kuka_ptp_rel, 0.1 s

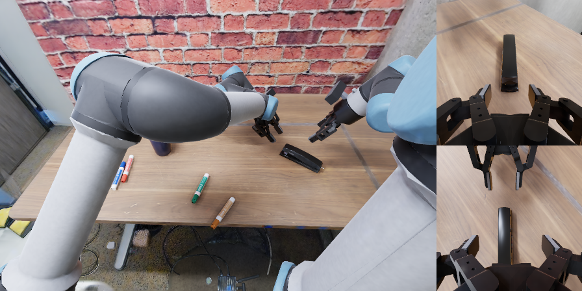R joints -211 -80 114 -126 -65 -84, 557 -300 154, 25 35 -90, 81 -59 -1, 85. L joints -211 -39 68 -113 -140 98, 622 -188 78, -45 -62 -64, -81 59 0, 52. Camera 39 24 639, 68 2 -73, 2 -100 -1

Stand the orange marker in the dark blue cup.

R: GRIP(85.0)
L: GRIP(51.8)
